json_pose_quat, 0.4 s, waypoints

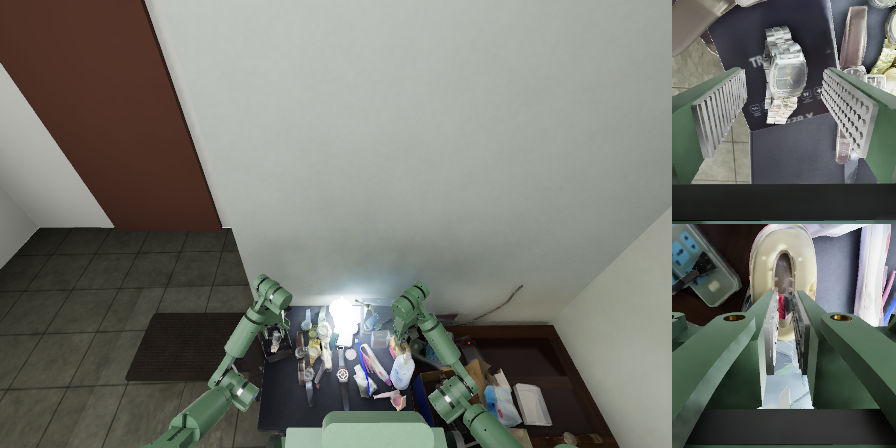R 473 -205 126, 0 0 -100, -44 90 0, 10. L 488 282 133, 0 0 -100, 10 -100 0, 54. Camera -54 68 1280, 71 -1 -71, 0 -100 2
{"right": {"position": [0.473, -0.205, 0.126], "rotation": [0.002, -0.227, 0.974, 0.001], "gripper": 0.010}, "left": {"position": [0.488, 0.282, 0.133], "rotation": [0.001, -0.999, -0.050, 0.002], "gripper": 0.054}}

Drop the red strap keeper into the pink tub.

{"right": {"position": [0.469, -0.208, 0.115], "rotation": [0.001, -0.219, 0.976, 0.001], "gripper": 0.000}, "left": {"rotation": [0.002, -0.999, -0.049, 0.002], "gripper": 0.055}}
